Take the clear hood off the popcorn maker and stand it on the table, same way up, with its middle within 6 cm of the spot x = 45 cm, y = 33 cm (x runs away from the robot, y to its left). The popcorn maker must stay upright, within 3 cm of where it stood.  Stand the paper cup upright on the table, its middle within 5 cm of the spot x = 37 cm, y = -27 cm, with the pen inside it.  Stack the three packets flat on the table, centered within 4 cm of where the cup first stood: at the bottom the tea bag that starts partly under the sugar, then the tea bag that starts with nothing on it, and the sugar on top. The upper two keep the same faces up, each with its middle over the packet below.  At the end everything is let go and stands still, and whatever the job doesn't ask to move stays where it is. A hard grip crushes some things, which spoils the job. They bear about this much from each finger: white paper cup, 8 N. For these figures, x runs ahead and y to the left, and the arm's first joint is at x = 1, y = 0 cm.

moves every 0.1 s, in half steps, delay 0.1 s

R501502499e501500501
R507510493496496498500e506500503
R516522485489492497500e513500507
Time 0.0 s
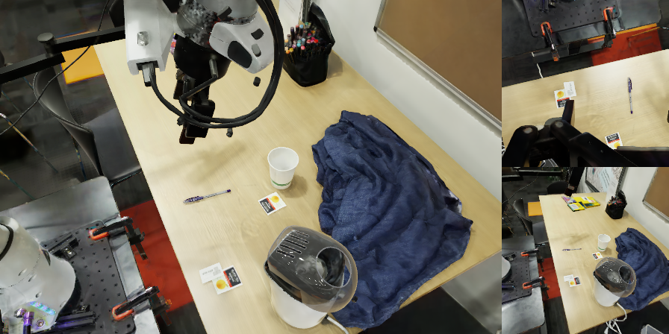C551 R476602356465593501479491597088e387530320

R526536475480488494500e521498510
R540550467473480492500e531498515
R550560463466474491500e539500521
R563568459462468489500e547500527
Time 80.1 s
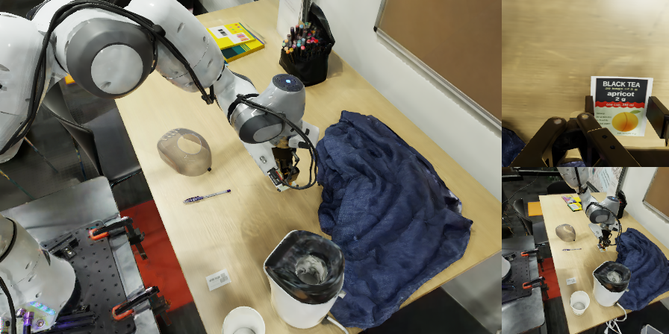C551 R526714415501600501453500588054e447573370

R518538527
R512534519
R508532512
R504530507
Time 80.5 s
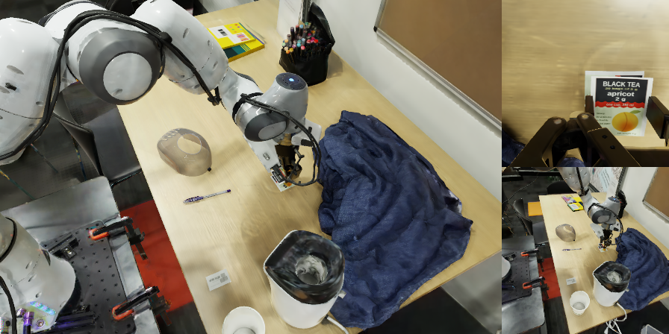C551 R529717419501600501454500589054e448578372

R503530506
R501528504
R501528504
R501530504
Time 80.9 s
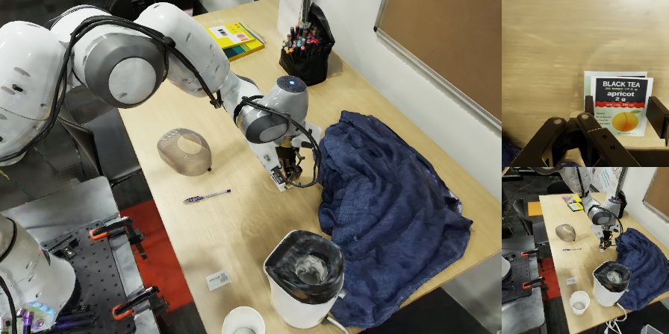C551 R529720419501600500454500589054e449580373

R501524504
R501520504
R501516504500500503515
R501514504500500503515
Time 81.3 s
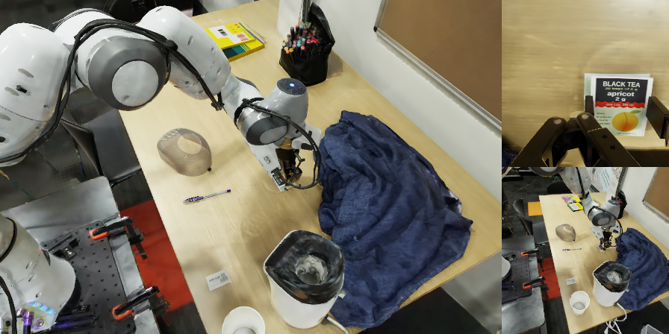C551 R529721419501600500454500589054e449582373

R500512503500500503515
R500512503500500503507
R499510501
R499506501
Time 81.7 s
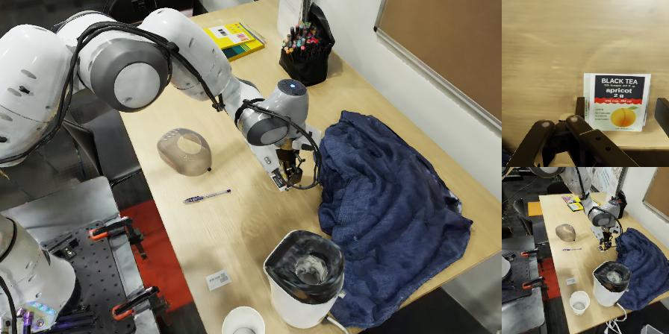C551 R529723420501600500454501589069e450583374

hold
hold
hold
hold
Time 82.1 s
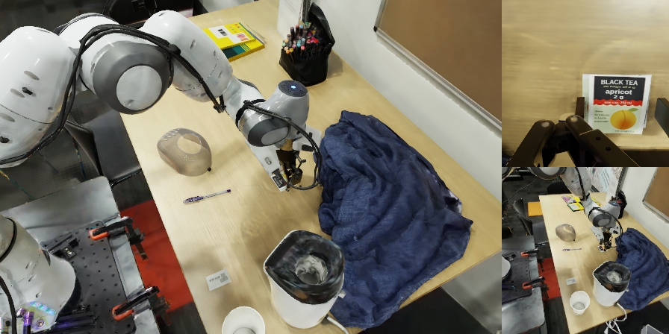C551 R529724420500600500454500589069e450584374

hold
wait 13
R496472493
R493446487
R480434467500502500486
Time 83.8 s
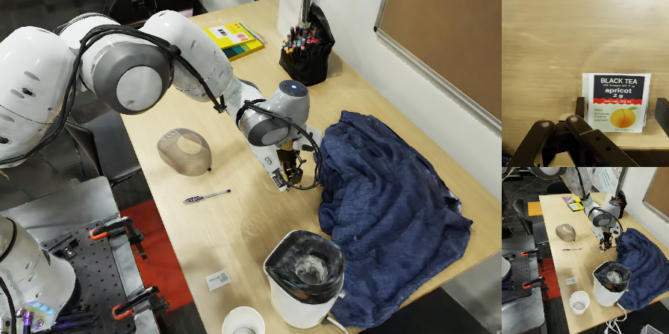C551 R529723420500600500454500589069e450583373

R465428445499504501486
R451448422499504501488
R442468409
R439484404
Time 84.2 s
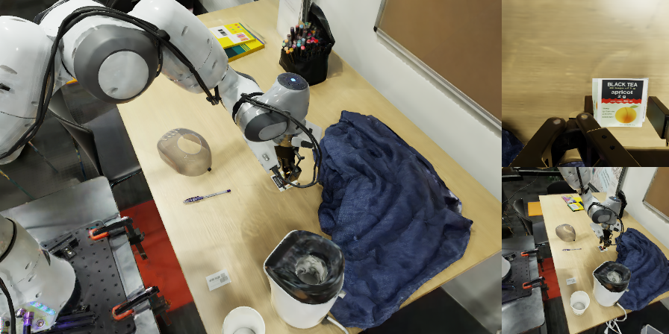C551 R526715414499600500455500589055e448574370

R440492402
R442494406502500496500
R444492409
R446490414503500494500
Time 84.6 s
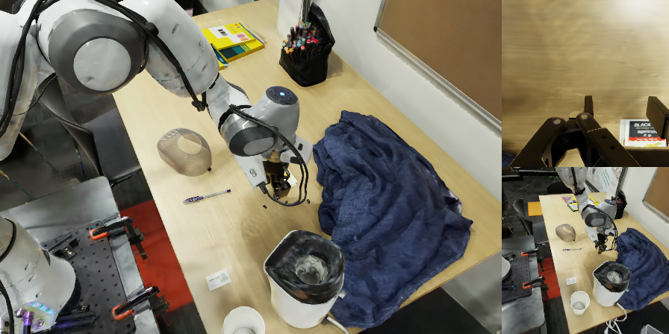C551 R518715400498600498457501590055e446566365

R447488415504500496500
R447488415504500496500
R449488414506500494500
R450488415504500493500
